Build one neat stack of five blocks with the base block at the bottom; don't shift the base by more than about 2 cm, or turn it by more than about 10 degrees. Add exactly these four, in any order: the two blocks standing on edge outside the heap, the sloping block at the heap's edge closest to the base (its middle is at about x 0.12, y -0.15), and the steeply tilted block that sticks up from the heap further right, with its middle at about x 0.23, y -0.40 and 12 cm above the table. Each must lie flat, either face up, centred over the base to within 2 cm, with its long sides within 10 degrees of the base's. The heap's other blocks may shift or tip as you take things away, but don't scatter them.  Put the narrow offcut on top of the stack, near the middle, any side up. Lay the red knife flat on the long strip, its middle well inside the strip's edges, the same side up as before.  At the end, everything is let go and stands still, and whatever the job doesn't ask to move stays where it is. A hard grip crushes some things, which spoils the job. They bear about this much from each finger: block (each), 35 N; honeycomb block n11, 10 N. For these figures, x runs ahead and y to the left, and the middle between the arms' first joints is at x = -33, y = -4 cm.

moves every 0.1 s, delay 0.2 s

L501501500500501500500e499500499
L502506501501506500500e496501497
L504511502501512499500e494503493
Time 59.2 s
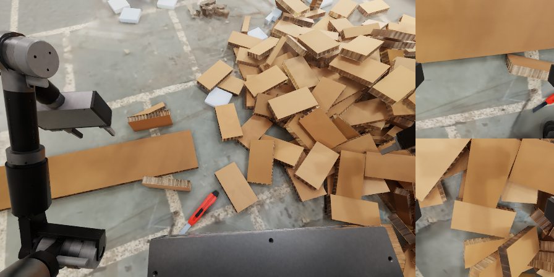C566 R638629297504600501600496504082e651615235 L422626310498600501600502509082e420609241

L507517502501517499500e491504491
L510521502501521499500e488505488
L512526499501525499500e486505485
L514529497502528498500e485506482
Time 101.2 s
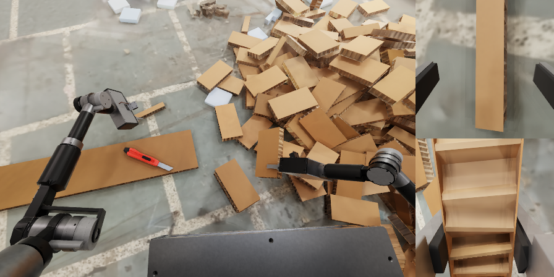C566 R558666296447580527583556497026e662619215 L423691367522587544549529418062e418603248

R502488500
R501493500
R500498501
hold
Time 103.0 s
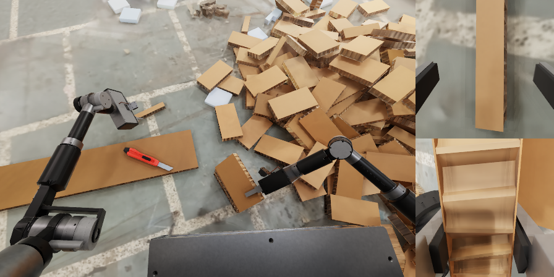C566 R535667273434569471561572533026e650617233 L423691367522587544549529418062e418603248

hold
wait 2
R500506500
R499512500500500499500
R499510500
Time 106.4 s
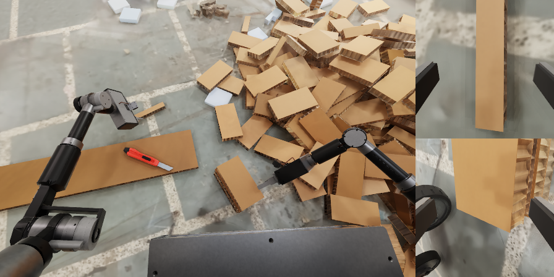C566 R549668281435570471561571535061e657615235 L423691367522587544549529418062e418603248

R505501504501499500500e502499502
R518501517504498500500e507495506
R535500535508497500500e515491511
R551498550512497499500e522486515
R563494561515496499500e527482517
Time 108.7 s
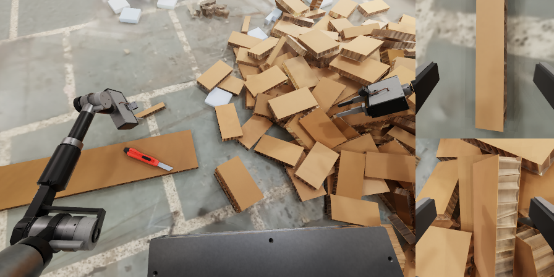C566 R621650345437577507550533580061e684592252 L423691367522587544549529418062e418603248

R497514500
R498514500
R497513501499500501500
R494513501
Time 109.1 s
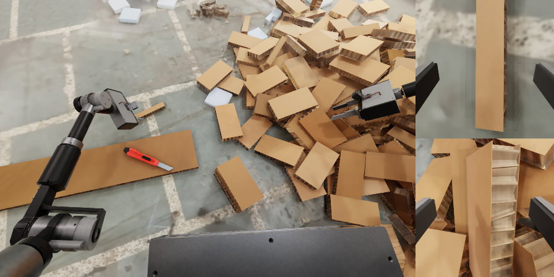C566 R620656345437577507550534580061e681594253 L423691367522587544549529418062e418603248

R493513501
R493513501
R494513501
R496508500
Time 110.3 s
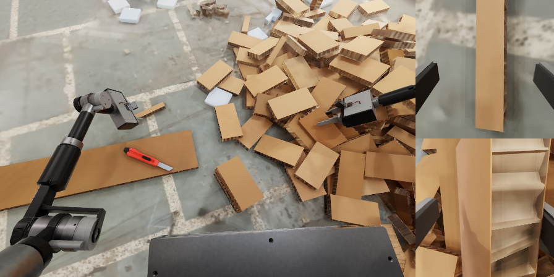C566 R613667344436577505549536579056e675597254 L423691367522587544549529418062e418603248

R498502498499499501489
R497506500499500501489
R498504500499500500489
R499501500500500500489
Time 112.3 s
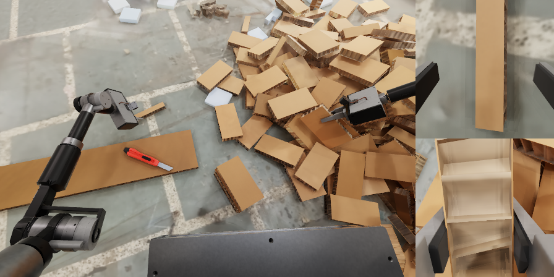C566 R611658341434575502548539579026e677596253 L423691367522587544549529418062e418603248

R501486500
R501486500
R501485500
R500488500
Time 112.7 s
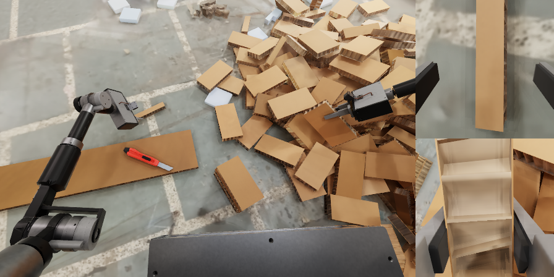C566 R611651341434575502548539579026e679594253 L423691367522587544549529418062e418603248

R500495501
hold
hold
hold
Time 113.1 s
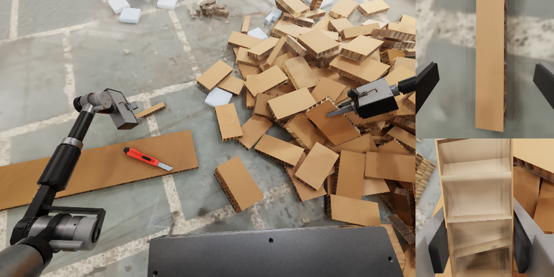C566 R611648342434575502548539579026e680594254 L423691367522587544549529418062e418603248

hold
R495502498499500500500e498502500
R482507493497501500500e492506499
R464513486494502501500e484512498
R447518478491503501500e475518497
R433520471489504501500e468522495
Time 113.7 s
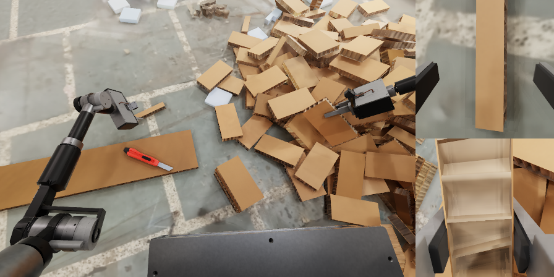C566 R606649340434575501549542577026e677595253 L423691367522587544549529418062e418603248

R423519465488504501500e463524493
R418516459488505501500e459525490
R415511456488506502500e457525486
R415506455488507503500e456523484
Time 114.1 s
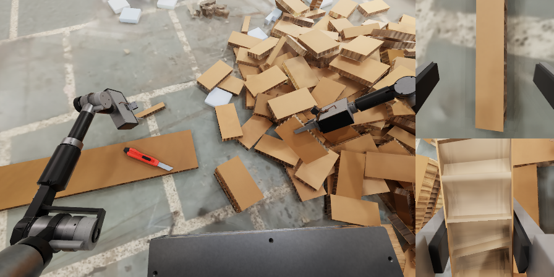C566 R578658326434575493554554565026e664604250 L423691367522587544549529418062e418603248

R418500456488507503500e456520482
R426495458489507503500e458517482
R435490462490507504500e463514481
R447489469492506504500e469511483
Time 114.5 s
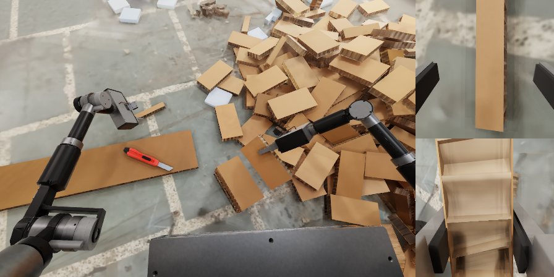C566 R545660307432572487559565547026e647613243 L423691367522587544549529418062e418603248

R461490477494504503500e476507487
R477494486497502501500e486504493
R491497495e495501497
R498499499
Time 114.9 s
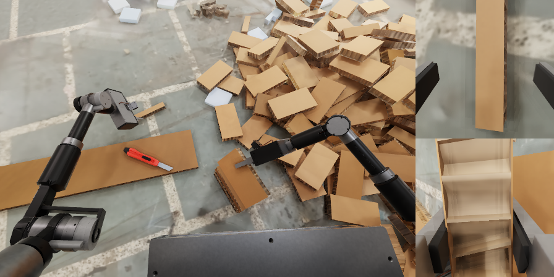C566 R526656295428568485560572535026e636617237 L423691367522587544549529418062e418603248

hold
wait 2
R499506499499501500500
R499512498498501499500
R498514498
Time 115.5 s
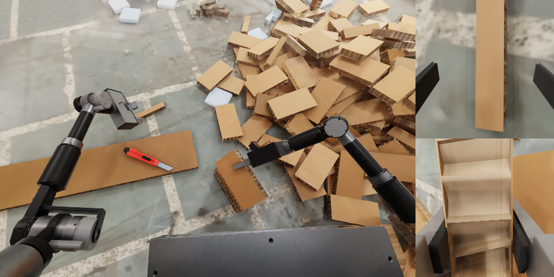C566 R525656294428568486560572535026e634617236 L423691367522587544549529418062e418603248

R498514499499501498500
R499513498
R499513498
R499514499
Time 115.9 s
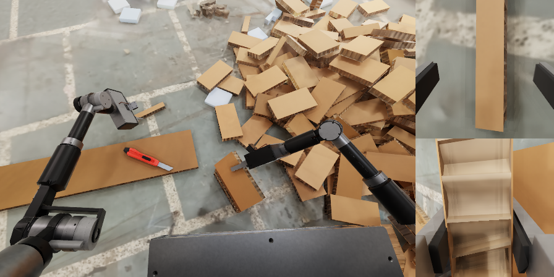C566 R524661293429569486562571532026e633618235 L423691367522587544549529418062e418603248

R500508499
R500502500
hold
R502500501499500500523
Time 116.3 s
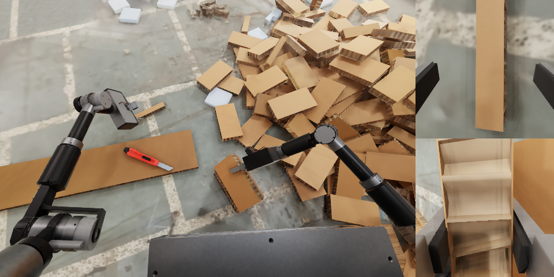C566 R524665293429569486563571532026e633618234 L423691367522587544549529418062e418603248

R504500502499500500523
R507502504500500500519
R511504505501500500513
R509504504
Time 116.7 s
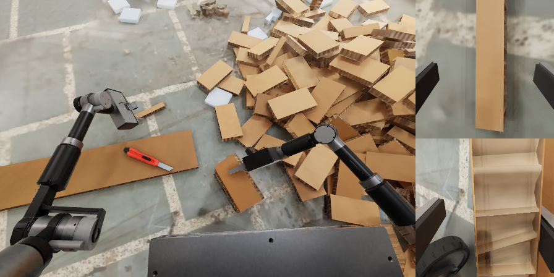C566 R525666293429569485562572531058e633618234 L423691367522587544549529418062e418603248

R508505504
R510506505
R511507506
R511506506
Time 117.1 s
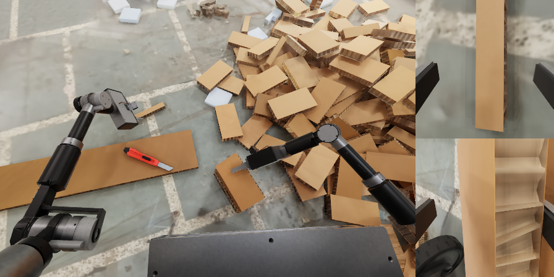C566 R528667295429569485562571532061e635618235 L423691367522587544549529418062e418603248

R511503505
R511500505
R510500505
R508500504
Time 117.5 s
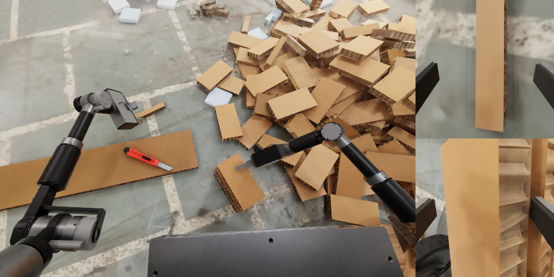C566 R533669297429569485562571532061e637618235 L423691367522587544549529418062e418603248

R506494503
R505489503
R505487503
R505487503
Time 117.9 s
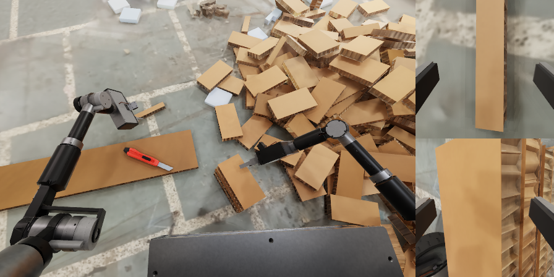C566 R536668299429569485563571532061e638617236 L423691367522587544549529418062e418603248

R505487503
R505487503
R503493502
R501498501
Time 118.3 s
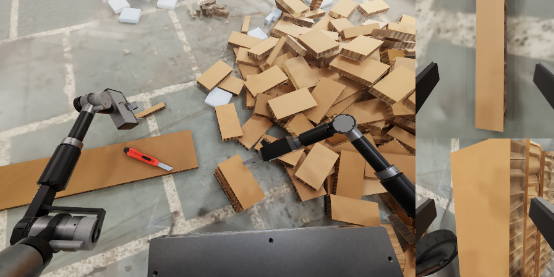C566 R537663300429569485563571532061e640617237 L423691367522587544549529418062e418603248

hold
hold
R508498501501499498500e501500500
R529491504505497492500e503500499
R556483509508496485500e506500498
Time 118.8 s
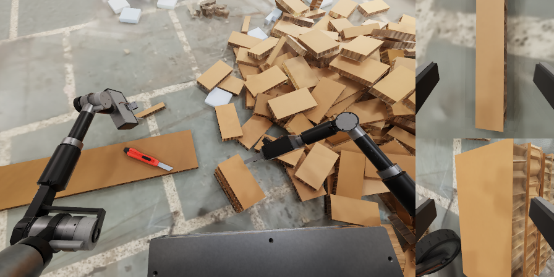C566 R538661300430569485563571532061e641616238 L423690367522587544549529418062e418603248

R579478513509497479500e508499497
R590476514509501477500e509499497
R583477511506504480500e509499496
R555484506503504488500e506500498
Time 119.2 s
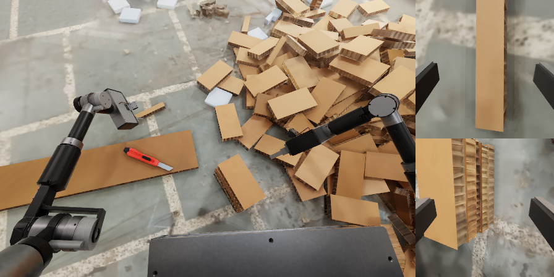C566 R565654305450586491577548542061e643616237 L423690367522587544549529418062e418603248

R521493503502502496500e503500498
R504499500
hold
hold
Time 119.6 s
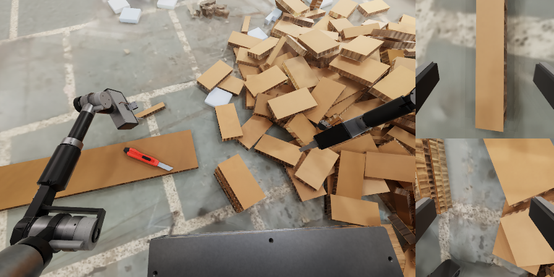C566 R584649308463593498585534541061e645616237 L423691367522587544549529418062e418603248

hold
L501506501500500501495
L503512502500500501495
L503513502500500500489
L503512503500500500490
L502511503
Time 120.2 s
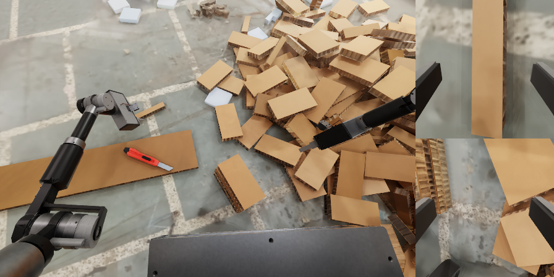C566 R584649308463593498584534541061e645616237 L424695368521588544549529418052e419602250

L503509503
L503509503
L502508503
L501505503
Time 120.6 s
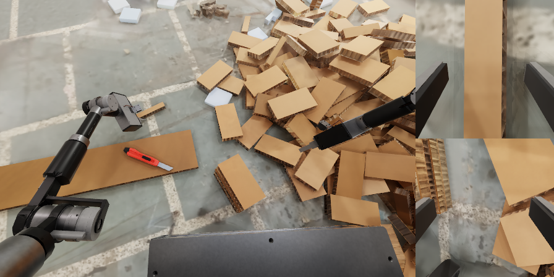C566 R584649308463593498584534541061e645616236 L425699369521588544549529418050e420600254

L501502502500500500495
L501500501500500500495
L501500500500500500489
L500500500500500500489
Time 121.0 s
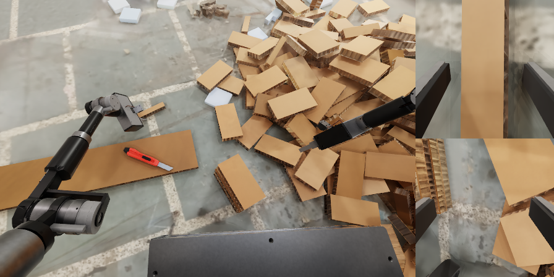C566 R584649308463593498584534541061e645616236 L425700370521588543549529418046e421598256

L500500500500500500489
L500500500500500500489
L500500500500500500489
L500500500500500500489
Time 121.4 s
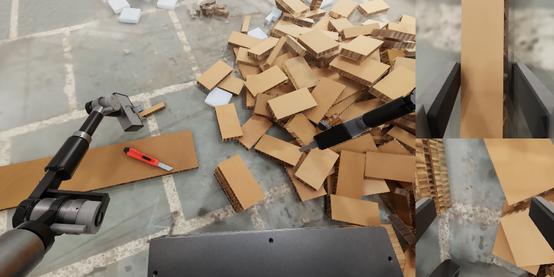C566 R584649308463593498584534541061e645616236 L425700370521588543549529418031e421598256

L500500500500500500489
L500500500500500500495
L499500500500500500495
L499494498500500500495
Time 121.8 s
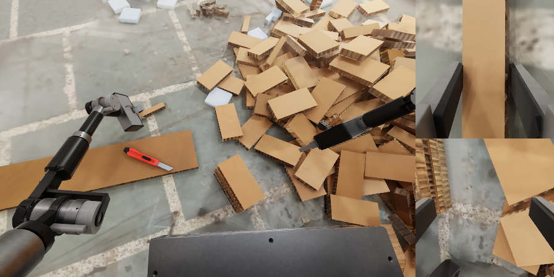C566 R584649308463593498584534541061e645616236 L425700370521588543549529418028e421598256

L499488497500500500505
L499487497
L498488497
L498487498
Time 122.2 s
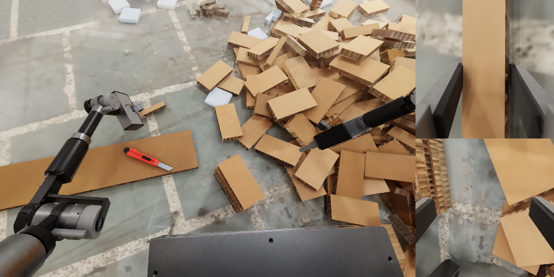C566 R584649308463593498584534541061e645616236 L426696369521588543548529417028e420600253

L498491498
L499496499
hold
hold
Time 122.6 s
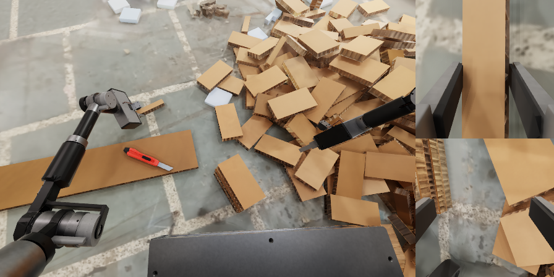C566 R584649308463593498584534541061e645616236 L426692368521587544548529417028e420602250

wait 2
L508497501501503500500e500500500
L530487501501510500500e501500501
L560474498501519501500e503499503
L588463489502529501500e505499504
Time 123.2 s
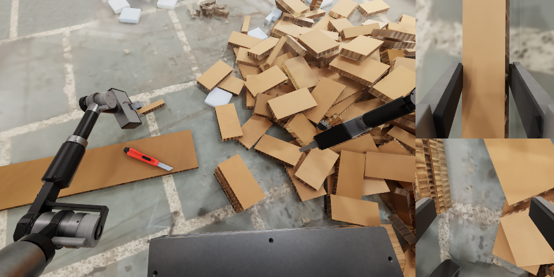C566 R584649308463593498584534541061e645616236 L428691368523587543545530416028e420603250

L611457472501537501500e507499505
L623456451501543501500e508498506
L626456427501547500500e509498506
L617459404500549500500e510499505
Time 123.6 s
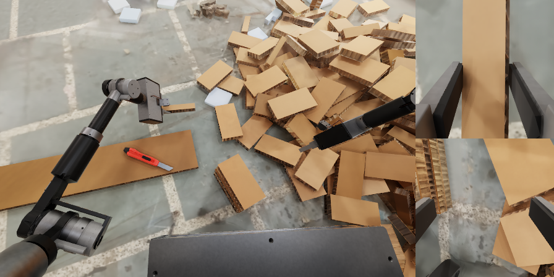C566 R584649308463593498584534541061e645616236 L475673358541587526494531405028e422602252

L600465389499549500500e511499505
L576471387499546500500e511499504
L552476396499540500500e509500503
L531482418499530500500e507500502
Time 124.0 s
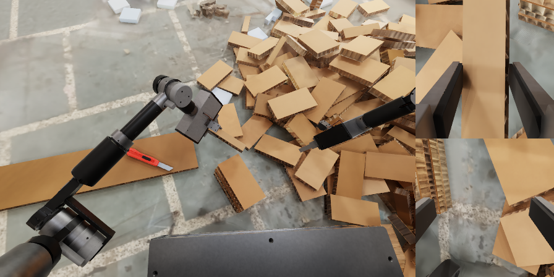C566 R584649308463593498584534541061e645616236 L515659322549587496439530427028e425601254

L515490451500518500500e504500501
L505497481500507500500e502500500
L501500496
hold
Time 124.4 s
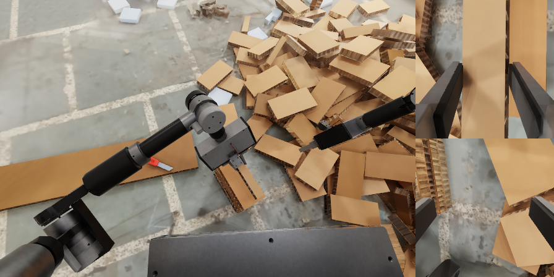C566 R584649308463593498584534541061e645616236 L528652293543587477416530454028e428601255

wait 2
L501506500
L501512499
L500514498
L500514497500499501500e510512485
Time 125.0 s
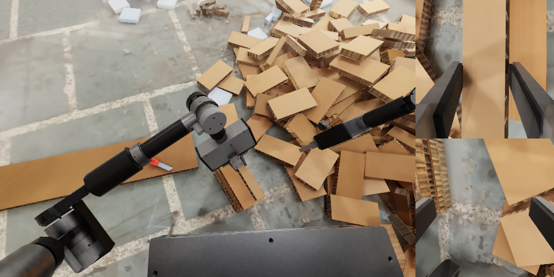C566 R584649308463593498584534541061e645616236 L529655293543587477416530455028e429603253

L500514497e512513484
L503511497
L501512498
L501513498
